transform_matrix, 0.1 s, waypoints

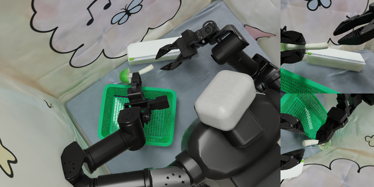R 371 -23 250, 18 80 -57, 98 -22 -1, 44. L 397 76 207, 66 -50 -55, -58 12 -80, 9. Camera 142 247 1434, 14 -10 -98, -58 -81 0
right matrix: 0.129 0.975 0.179 0.371 0.553 -0.221 0.803 -0.023 0.823 -0.005 -0.568 0.250; gripper: 0.044
left matrix: -0.473 -0.581 0.662 0.397 -0.855 0.120 -0.505 0.076 0.214 -0.805 -0.553 0.207; gripper: 0.009

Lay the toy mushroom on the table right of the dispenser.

right matrix: 0.126 0.976 0.178 0.376 0.559 -0.218 0.800 -0.008 0.820 -0.002 -0.573 0.240; gripper: 0.045
left matrix: -0.478 -0.575 0.664 0.397 -0.852 0.120 -0.510 0.076 0.214 -0.809 -0.547 0.207; gripper: 0.000
